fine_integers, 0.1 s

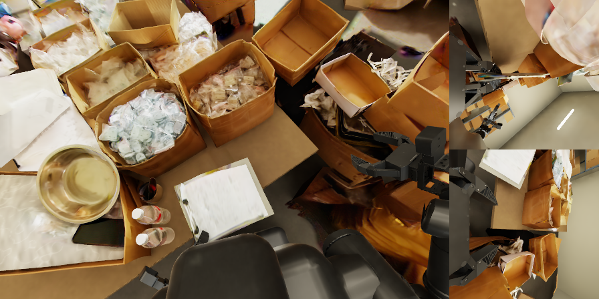R 264 -443 242, 75 31 -59, 38 -92 0, 94. L 161 100 135, 73 -68 -5, -31 -39 87, 10. Camera 147 -63 861, 36 1 -93, -29 -95 -12
26381,-44292,24168,-26085,-5214,-13204,9440,16146,9992,13478,17022,2605,10171,1009

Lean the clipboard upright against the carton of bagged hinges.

26381,-44292,24168,-26085,-5214,-13204,9440,17625,8983,17589,17808,236,9792,0
